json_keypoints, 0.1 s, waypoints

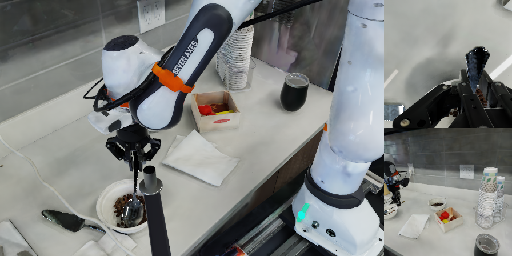R 363 307 88, 0 0 -100, -67 -74 0, 16. Camera -197 602 745, 58 -50 -65, -64 -77 2
{"arm": {"points": [363.3, 307.1, 208.3, 374.9, 320.7, 88.3, 350.5, 293.6, 88.3]}}

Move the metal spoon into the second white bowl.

{"arm": {"points": [368.6, 307.6, 191.6, 376.7, 314.7, 71.7, 363.1, 299.8, 71.6]}}
